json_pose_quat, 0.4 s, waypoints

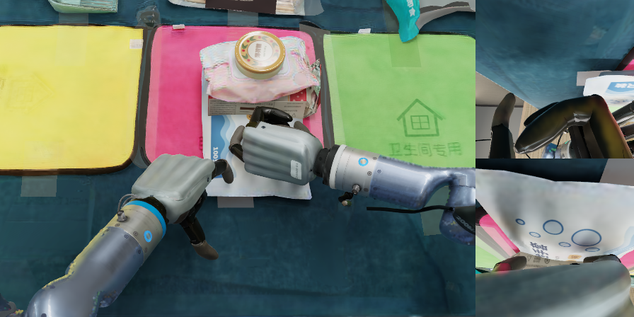R 443 -56 34, 72 1 -69, -5 100 -4, 74, tips -12 81 132, -20 143 144, -28 81 97, -43 83 85, -57 80 72. L 298 21 36, -14 -66 -73, 99 -15 -5, 103, tips 14 64 142, 19 156 142, 37 81 103, 46 81 82, 59 86 68. Camera -2 3 755, 48 -1 -88, 0 -100 2
{"right": {"position": [0.443, -0.056, 0.034], "rotation": [0.394, -0.028, 0.919, -0.007], "gripper": 0.074, "thumb": [-0.012, 0.081, 0.132], "index": [-0.020, 0.143, 0.144], "middle": [-0.028, 0.081, 0.097], "ring": [-0.043, 0.083, 0.085], "little": [-0.057, 0.080, 0.072]}, "left": {"position": [0.298, 0.021, 0.036], "rotation": [0.219, 0.698, 0.616, -0.292], "gripper": 0.103, "thumb": [0.014, 0.064, 0.142], "index": [0.019, 0.156, 0.142], "middle": [0.037, 0.081, 0.103], "ring": [0.046, 0.081, 0.082], "little": [0.059, 0.086, 0.068]}}

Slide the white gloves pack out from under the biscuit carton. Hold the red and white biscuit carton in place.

{"right": {"position": [0.464, -0.056, 0.031], "rotation": [0.397, -0.030, 0.917, -0.009]}, "left": {"position": [0.334, 0.011, 0.021], "rotation": [0.218, 0.698, 0.617, -0.293]}}
